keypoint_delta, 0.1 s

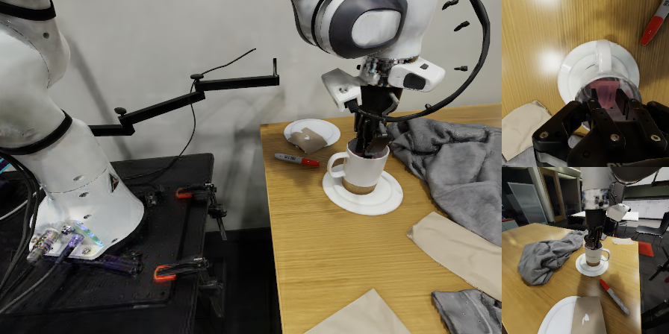R 228 350 453, -2 100 -1, 2 1 100, 34. Camera 459, -6 63 77, 100 9 0

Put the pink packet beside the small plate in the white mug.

R499504499505500495505500509
